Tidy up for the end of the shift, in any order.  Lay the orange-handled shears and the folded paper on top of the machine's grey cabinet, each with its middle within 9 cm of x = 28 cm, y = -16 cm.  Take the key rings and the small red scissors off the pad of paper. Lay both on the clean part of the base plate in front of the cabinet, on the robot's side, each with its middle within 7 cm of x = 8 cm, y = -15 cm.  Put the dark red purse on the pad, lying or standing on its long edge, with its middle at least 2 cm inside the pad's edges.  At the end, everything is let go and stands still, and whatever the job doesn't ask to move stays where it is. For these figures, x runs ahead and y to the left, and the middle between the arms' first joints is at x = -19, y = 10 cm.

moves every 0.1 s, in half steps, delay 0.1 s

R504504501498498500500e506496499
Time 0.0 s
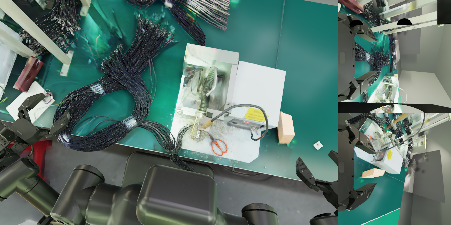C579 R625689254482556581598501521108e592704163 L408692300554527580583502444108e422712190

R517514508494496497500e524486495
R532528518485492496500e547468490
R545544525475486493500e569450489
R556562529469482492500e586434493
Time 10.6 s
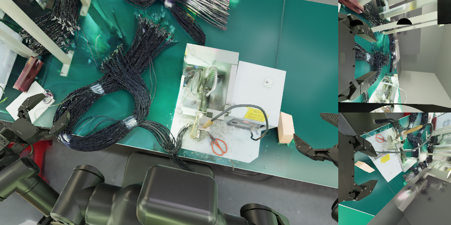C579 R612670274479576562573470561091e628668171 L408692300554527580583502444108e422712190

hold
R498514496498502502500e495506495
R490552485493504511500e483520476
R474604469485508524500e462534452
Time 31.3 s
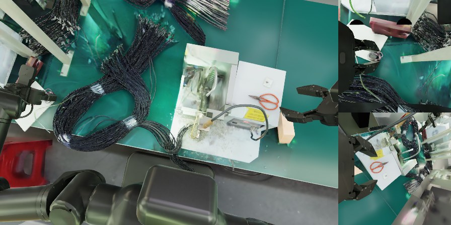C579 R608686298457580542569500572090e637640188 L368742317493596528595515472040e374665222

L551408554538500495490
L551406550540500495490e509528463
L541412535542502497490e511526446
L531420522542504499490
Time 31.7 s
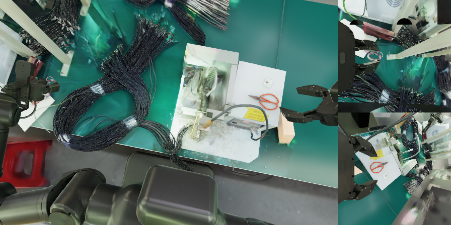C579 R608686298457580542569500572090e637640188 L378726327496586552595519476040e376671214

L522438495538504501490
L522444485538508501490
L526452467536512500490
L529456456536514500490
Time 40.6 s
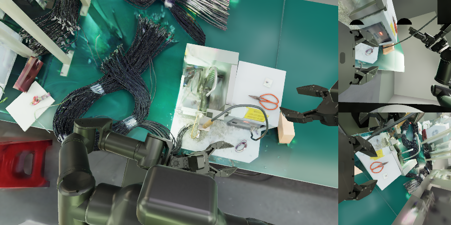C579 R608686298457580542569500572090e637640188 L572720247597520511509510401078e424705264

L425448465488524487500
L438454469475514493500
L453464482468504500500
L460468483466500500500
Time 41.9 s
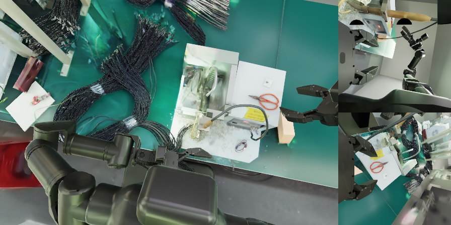C579 R608686298457580542569500572090e637640188 L546702237599502488489481402078e398691257

L464522549491486511500e464466488
L445532573488478516500e449448480
L427534594486472520500e438430473
L407536608485466522500e433414464
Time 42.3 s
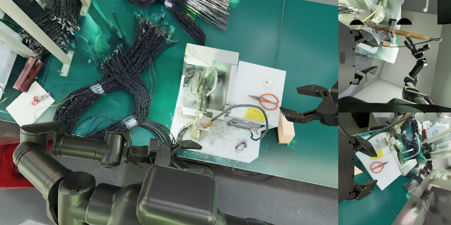C579 R608686298457580542569500572090e637640188 L537707248599510500502473404078e390683254

L390532619483460524500e434402454
L374530624483454524500e439392445
L360522624485452524500e448384436
L347514618487450526500e459378431
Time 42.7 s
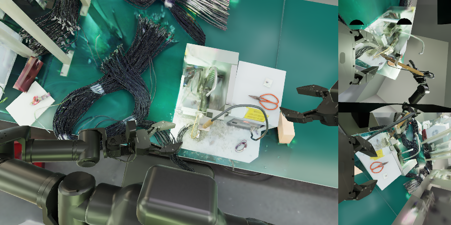C579 R608686298457580542569500572090e637640188 L514714273592529526535464414078e378663244

L340502611489448524500e473378425
L341492598491448521500e486384423
L343486584495450521500e499392424
L353476567496454519500e509404428
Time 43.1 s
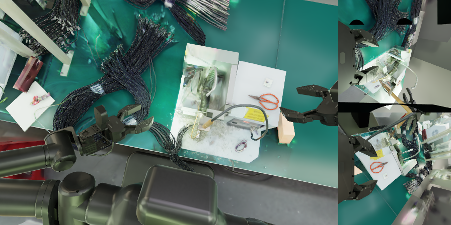C579 R608686298457580542569500572090e637640188 L481715295571546553570465437078e373640229

L369472553498458514500e516416436
L392472540499466512500e518434447
L419478526501474508500e515452462
L452482516502484504500e511472476
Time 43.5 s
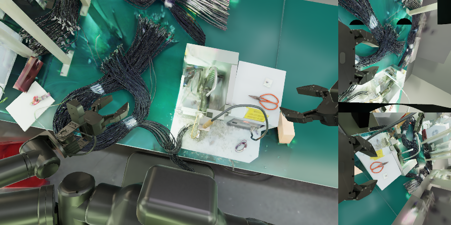C579 R608686298457580542569500572090e637640188 L456711305549554569587472460078e375624218

L482494504500494502500e505490489
L496498500
hold
hold
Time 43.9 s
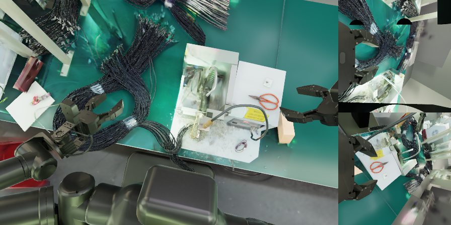C579 R608686298457580542569500572090e637640188 L452710306545554571589473463078e377621215

hold
L483504510500494502500e500502496
L441518531497482506500e497512490
L382536557496464513500e494522483
L326544576494448519500e491536479
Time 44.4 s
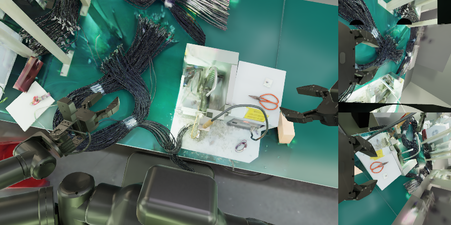C579 R608686298457580542569500572090e637640188 L444712310536557574593476473078e376623214

L286550575490436519500e489546475
L260546564486426518500e489556475
L253544541483422512500e489562479
L266538515481422506500e490566485
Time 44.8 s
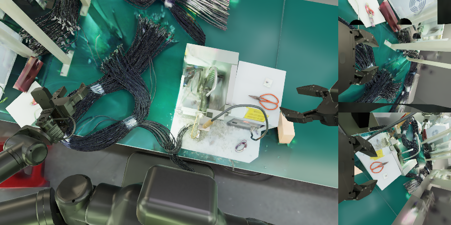C579 R608686298457580542569500572090e637640188 L399723322491566574597489522078e374632210

L287540490478424501500e493566493
L326536475477432495500e494566501
L367534464478440489500e497560504
L405528463480450486500e499552508
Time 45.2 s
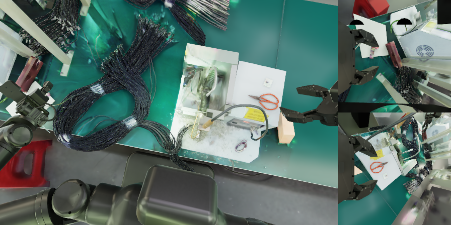C579 R608686298457580542569500572090e637640188 L359732318459578547573497569078e373644208

L436522470484460486500e499542512
L461514479488472487500e499530512
L480508488493484491500e499518508
L492504497498494496500e500508504
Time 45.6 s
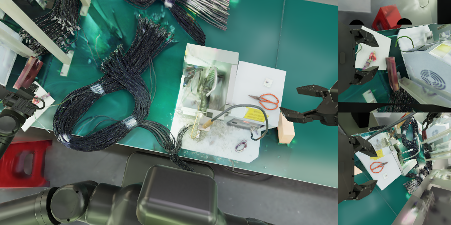C579 R608686298457580542569500572090e637640188 L347737311457586527553500585078e373652210

L498502502
hold
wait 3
L502520500500496500500e499504510
L502552500500492500500e497508527
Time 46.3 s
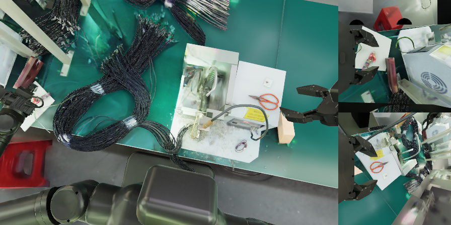C579 R608686298457580542569500572090e637640188 L346737312458587526551500586078e373653211

L504562498498492500500e498510531
L501538494e498506516
L500510498
hold
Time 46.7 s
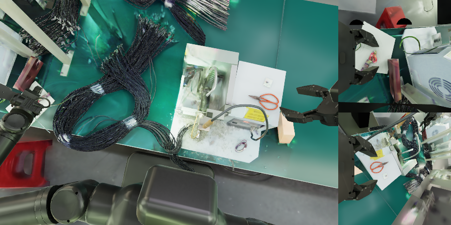C579 R608686298457580542569500572090e637640188 L347746311456587523547501588078e372654215

hold
hold
L498502502502500500460
L498504502502500500460
L500504498500500500467
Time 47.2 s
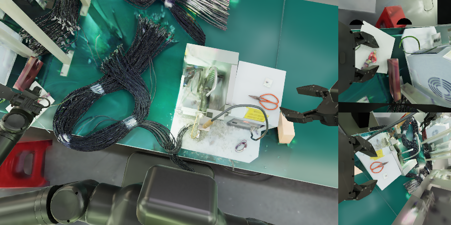C579 R608686298457580542569500572090e637640188 L346746312456587524547500588062e372654215

L502504498498500500486
L504504498498500500487
L504504498500500498487
L501504496500500498487
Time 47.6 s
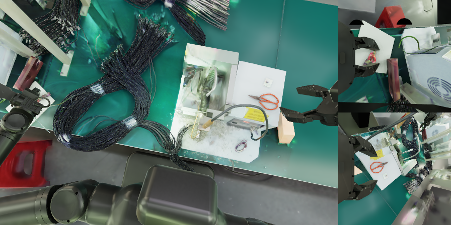C579 R608686298457580542569500572090e637640188 L346746312456587524547500588051e372654215

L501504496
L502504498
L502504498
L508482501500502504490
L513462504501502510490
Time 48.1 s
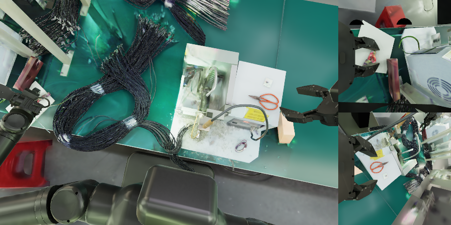C579 R608686298457580542569500572090e637640188 L346745312456586524547500588051e372654215

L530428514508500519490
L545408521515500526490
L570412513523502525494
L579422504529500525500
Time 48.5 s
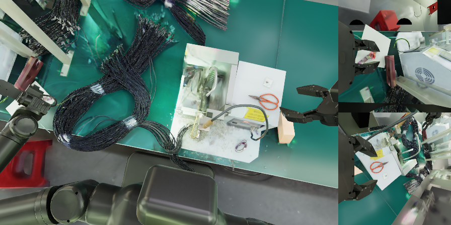C579 R608686298457580542569500572090e637640188 L352730314443576530547500588039e372654213

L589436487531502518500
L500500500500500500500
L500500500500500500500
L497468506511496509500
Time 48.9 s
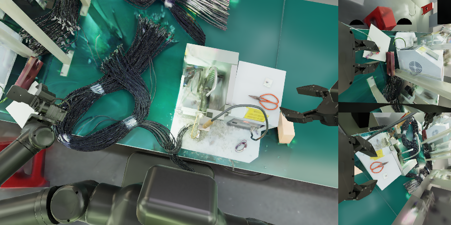C579 R608686298457580542569500572090e637640188 L360722314436567538547494588039e372654212

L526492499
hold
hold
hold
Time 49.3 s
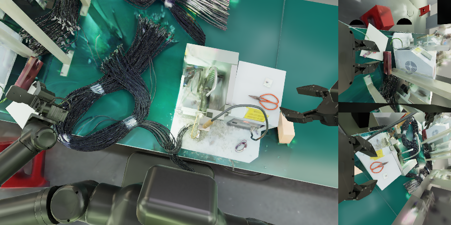C579 R608686298457580542569500572090e637640188 L362720315435564541547492588039e372654212

L498496498500500500540
L498492500500500500540
L500492500500500500531
L500496500500500500513
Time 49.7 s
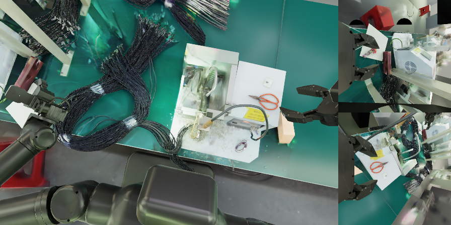C579 R608686298457580542569500572090e637640188 L362719314435564540547493588070e372654212

hold
hold
hold
L494504503498504500500e500496498
L477518507492510503500e500486498
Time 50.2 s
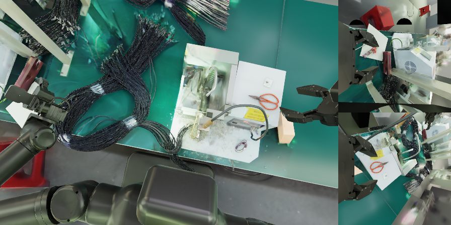C579 R608686298457580542569500572090e637640188 L362719315435565541548493588078e372653212

L455536510482516502500e498474498
L440552505476522499500e498464498
L436554500475526491500e500456498
L440554489474524483500e500452502
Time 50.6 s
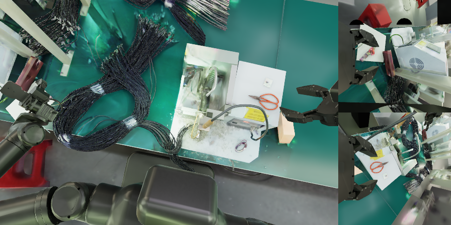C579 R608686298457580542569500572090e637640188 L355728316443571541560502580078e372648211

L454540486479520478500e501452508
L470526488485518478500e501458510
L482512488489512479500e503466510
L491502493494506487500e501478508
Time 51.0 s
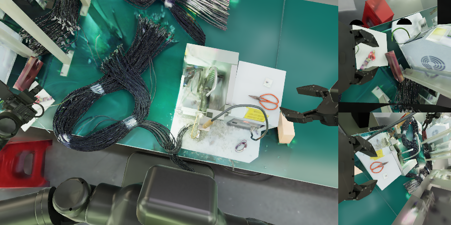C579 R608686298457580542569500572090e637640188 L349737314462585537572501569078e373640212

L494498499e500492504
hold
hold
hold
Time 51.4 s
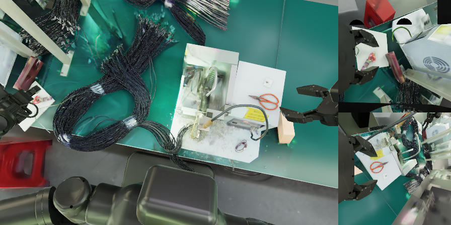C579 R608686298457580542569500572090e637640188 L348737313466587536573500568078e373638213

hold
L500518502e499506508
L500552502500498500500e495518525
L500564500e496520529
L501540494e498512516
L498512496
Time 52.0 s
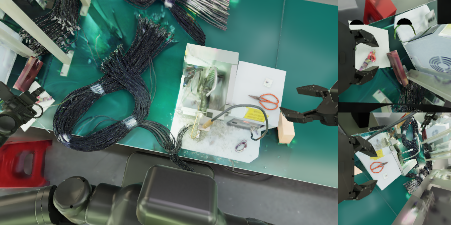C579 R608686298457580542569500572090e637640188 L348745314466587536573499569078e372640216

hold
hold
hold
hold
L500502500500500500460
